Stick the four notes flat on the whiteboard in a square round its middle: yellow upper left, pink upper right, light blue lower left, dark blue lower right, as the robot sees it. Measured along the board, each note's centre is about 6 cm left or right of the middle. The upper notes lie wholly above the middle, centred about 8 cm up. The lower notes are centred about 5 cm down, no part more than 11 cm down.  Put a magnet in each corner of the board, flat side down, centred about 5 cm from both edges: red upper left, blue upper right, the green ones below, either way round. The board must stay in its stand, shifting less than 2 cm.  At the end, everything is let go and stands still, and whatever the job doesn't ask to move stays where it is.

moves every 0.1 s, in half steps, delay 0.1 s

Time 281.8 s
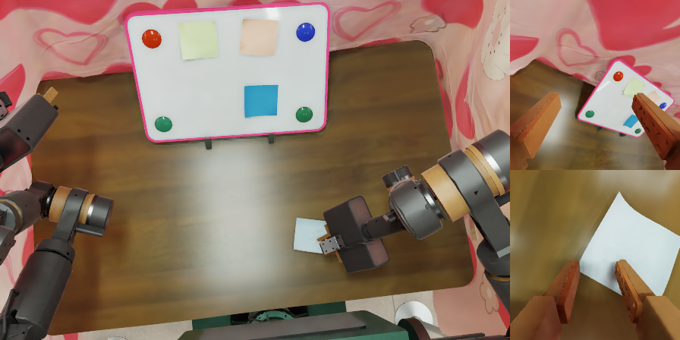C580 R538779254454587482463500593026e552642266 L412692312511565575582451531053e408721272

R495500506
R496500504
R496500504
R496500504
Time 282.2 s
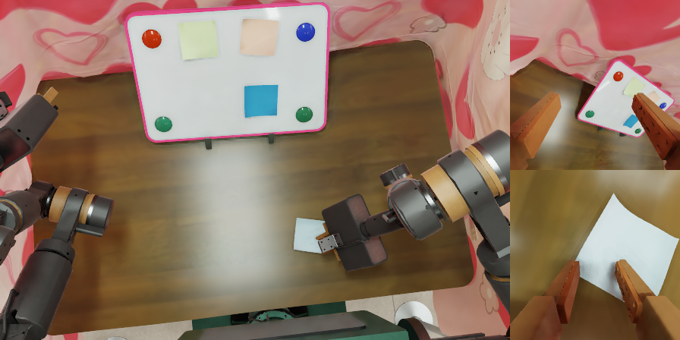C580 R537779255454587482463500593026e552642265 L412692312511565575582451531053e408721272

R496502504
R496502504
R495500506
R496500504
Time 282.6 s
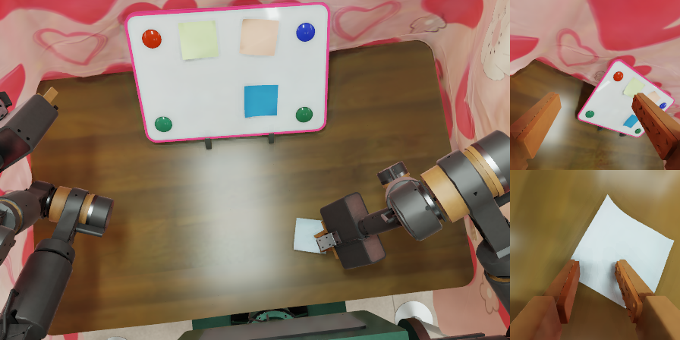C580 R536779256454587482463500593026e552642265 L412692312511565575582451531053e408721272

R496500504
R496500504
R496500504
R496500504
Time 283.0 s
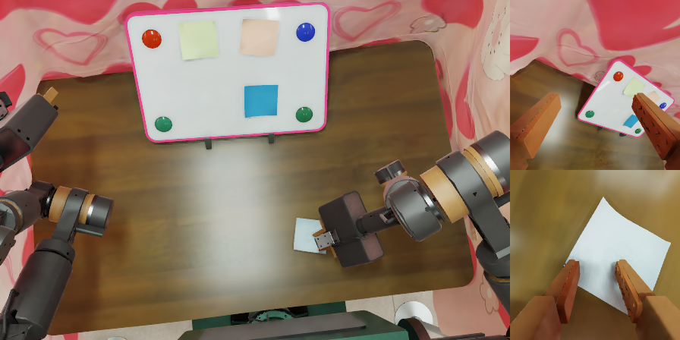C580 R535779257454587482463500593026e551642265 L412692312511565575582451531053e408721272

R495500506
R495500506
R496500504
R496502504
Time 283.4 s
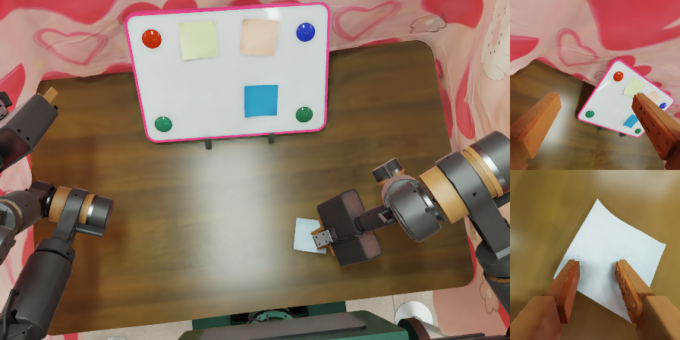C580 R535779258454587482463500593026e551642265 L412692312511565575582451531053e408721272

R496502504
R496500504
R496500504
R495500506
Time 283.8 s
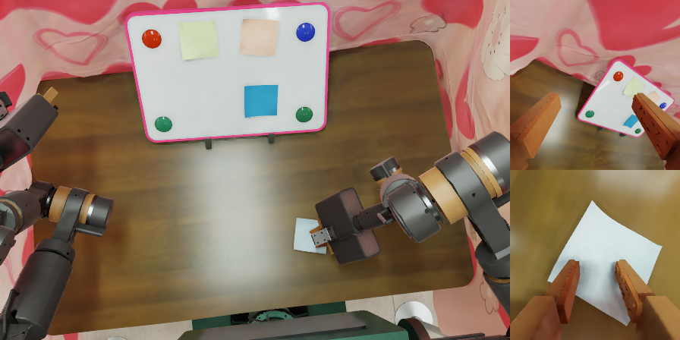C580 R534779259454587482463500593026e551642265 L412692312511565575582451531053e408721272

R496500504
R496500504
R496500504
R496500504
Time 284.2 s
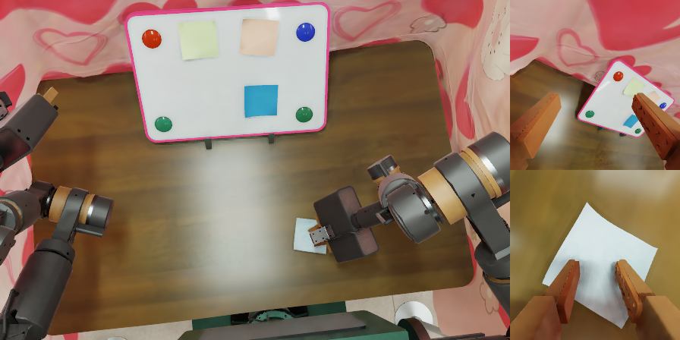C580 R533779260454587482463500593026e551642265 L412692312511565575582451531053e408721272

R498502504
R496502504
R496500504
R495500506
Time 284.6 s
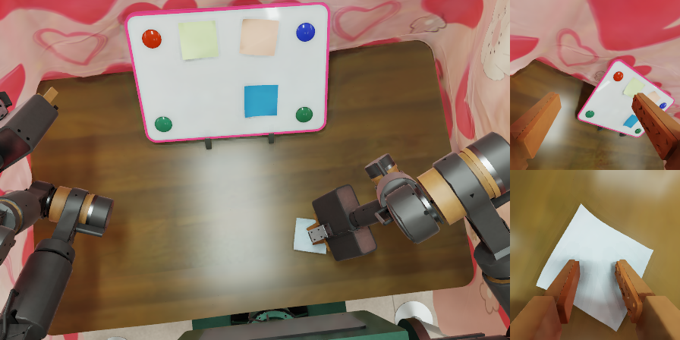C580 R532780260454587482463500593026e551642265 L412692312511565575582451531053e408721272

R495500506
R496500504
R496500504
R496500504
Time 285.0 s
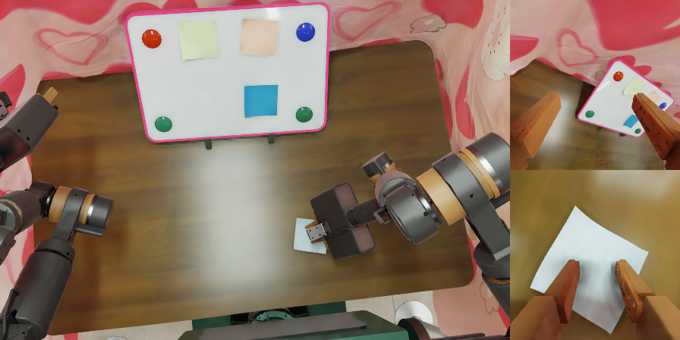C580 R531780261454587482463500593026e550642264 L412692312511565575582451531053e408721272

R496502504
R496502504
R496500504
R495500506
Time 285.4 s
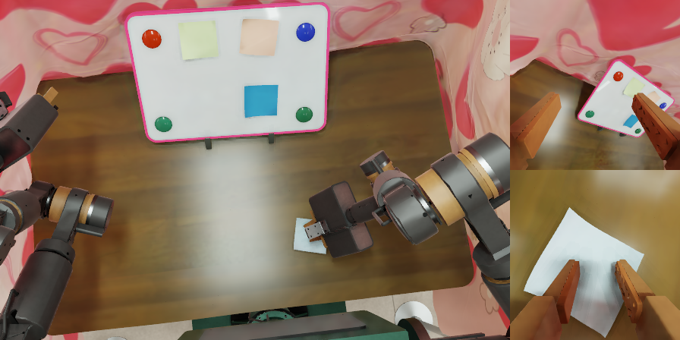C580 R530780262454587482463500593026e550642264 L412692312511565575582451531053e408721272

R495500506
R496500504
hold
R500502500
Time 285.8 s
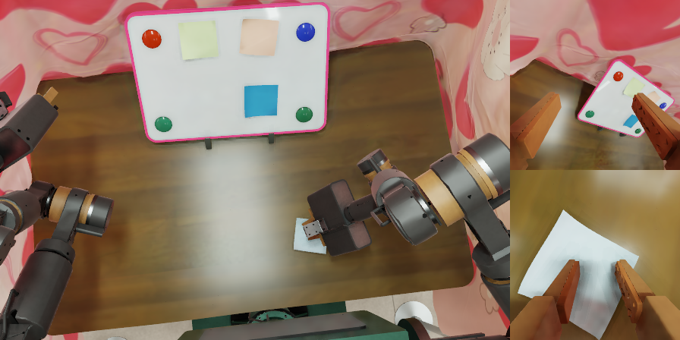C580 R530780263454587482463500593026e550642264 L412692312511565575582451531053e408721272

R500504500
hold
hold
R500502500
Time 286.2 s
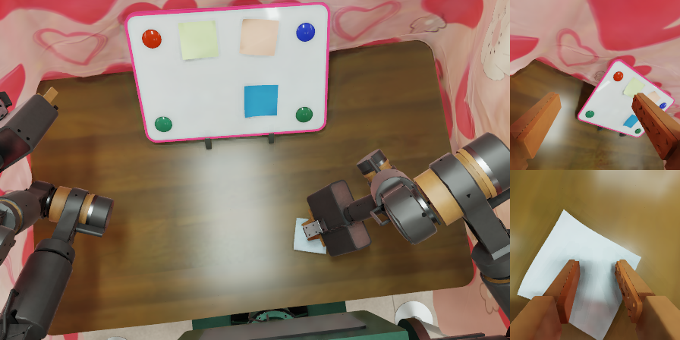C580 R530780263454587482463500593026e550642264 L412692312511565575582451531053e408721272

R500504500
hold
R500502500
R500504502
hold
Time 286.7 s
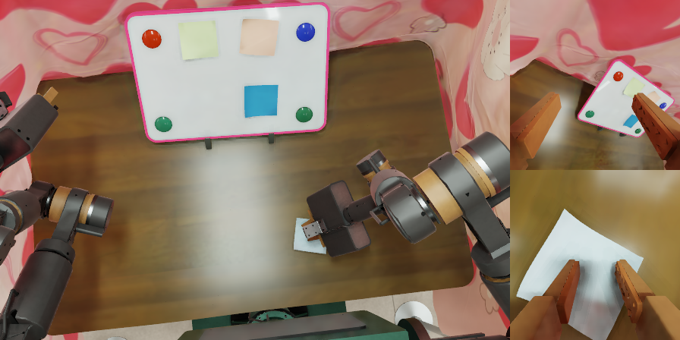C580 R529781262454587481463500593026e550643265 L412692312511565575582451531053e408721272

hold
R500502500
R500504500
hold
hold
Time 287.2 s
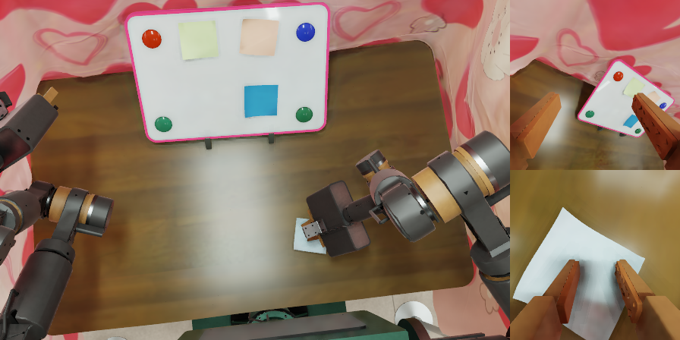C580 R529781262454587481463500593026e550643265 L412692312511565575582451531053e408721272

hold
R500498500
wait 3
R502500500
R502500498
hold
R502500496500498500500
R505500494
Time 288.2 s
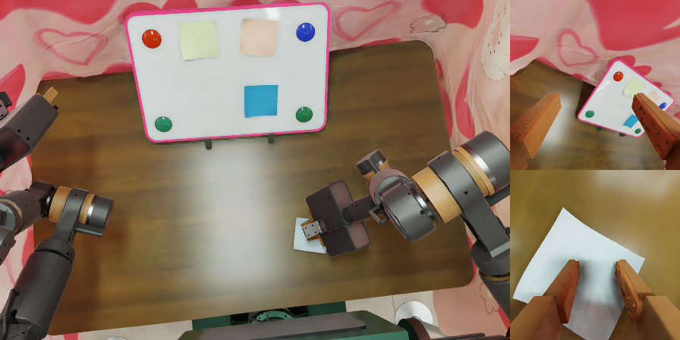C580 R529781262454587481462500593026e550643265 L412692312511565575582451531053e408721272

R507500491
R509500489500498500500
R510500487500496500500
R512500485500496500500
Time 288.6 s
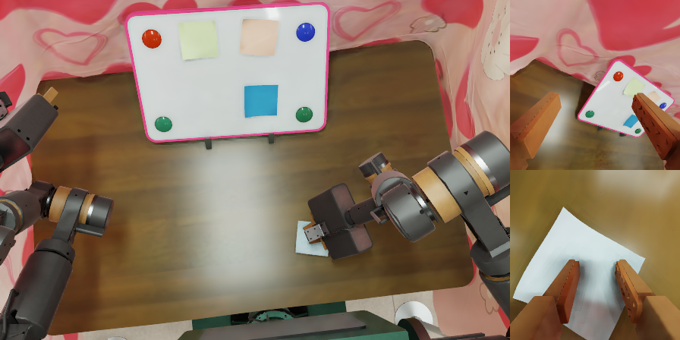C580 R531781260454587480460500592026e550643265 L412692312511565575582451531053e408721272

R509500491
R509500491498498500500
R512500485500496500500
R512500485
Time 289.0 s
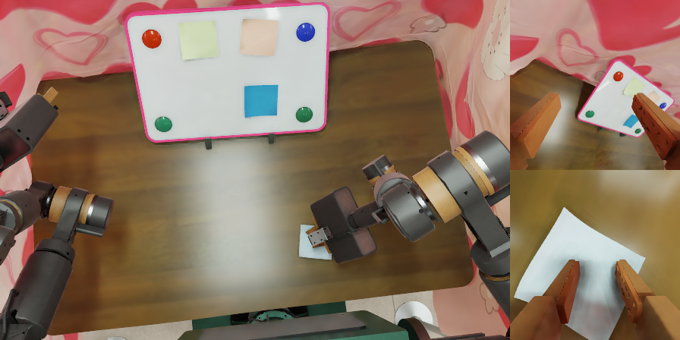C580 R533781257455587479457500591026e550644265 L412692312511565575582451531053e408721272

R512502483500496500500
R512502483
R509500489500498500500
R509500489498496500500
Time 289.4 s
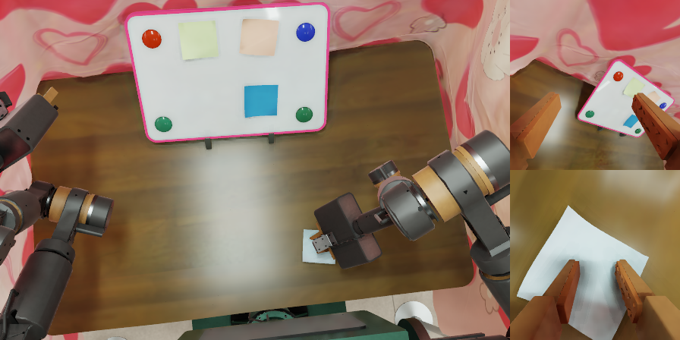C580 R535781255455587479456499590026e550644266 L412692312511565575582451531053e408721272

R512500487
R512500485500496500500
R514500483
R514500485500498500500
